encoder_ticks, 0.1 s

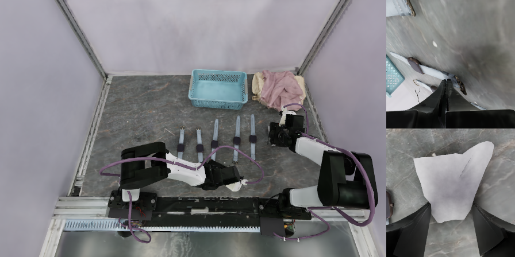R joints -2 83 32 -3 2 2, 309 -322 24, 60 -5 -80, -8 -100 0, 58. L joints -78 109 54 -10 -32 44, 181 -28 16, 58 -26 -77, -70 33 -64, 2. Camera -128 25 869, 50 6 -87, 6 -100 -3
2024,2989,2414,2013,2072,2066,58,1162,3284,2662,1937,1685,2548,2

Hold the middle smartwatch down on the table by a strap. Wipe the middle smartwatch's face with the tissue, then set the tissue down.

2026,2986,2420,2023,2073,2061,53,1163,3289,2659,1932,1694,2547,3
